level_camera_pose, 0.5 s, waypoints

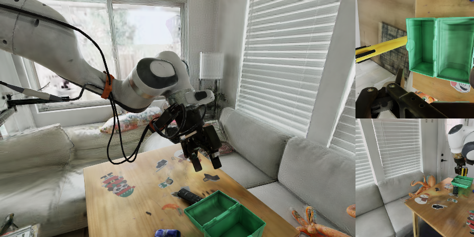R 78 298 411, 32 80 -50, -42 60 68, 87. Camera 463, 0 35 94, 100 0 0
R520574353532580450458560568087

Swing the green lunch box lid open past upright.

R521575355531582452456557569087
